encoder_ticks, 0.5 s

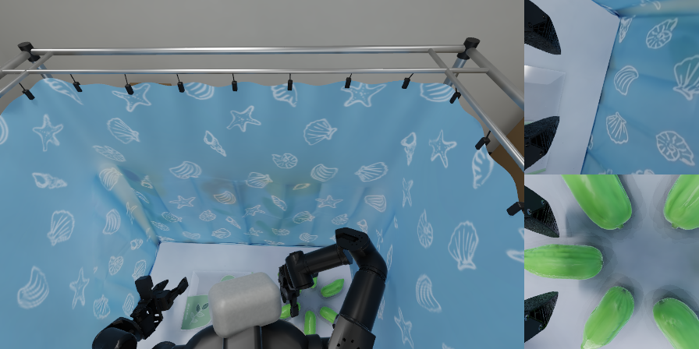R joints -92 -37 129 -119 138 -45 -39, 221 -153 41, -39 4 -92, -88 -33 35, 71. L joints 60 43 40 -147 80 32 22, 337 318 202, 77 -16 -62, -1 -97 23, 79. Camera -47 -55 1313, 64 -2 -77, -6 -100 -3
997,1632,3517,695,3620,1541,1601,71,2736,2542,2504,374,2962,2415,2297,79

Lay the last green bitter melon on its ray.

877,1633,3450,646,3548,1496,1519,80,2736,2542,2504,374,2962,2415,2297,80
